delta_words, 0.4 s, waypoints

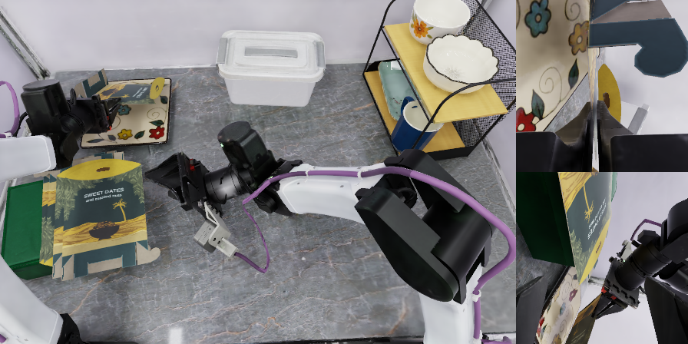R -177 574 288, -94 27 -23, -27 -96 -6, 84. L -330 604 518, 0 50 86, -1 -86 50, 2. Camera 707, 0 87 49, 100 1 0

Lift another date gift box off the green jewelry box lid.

R left 1 up 1 near 1 tipaway 0 open 1 L left 10 down 15 away 2 ccw 2 close 2
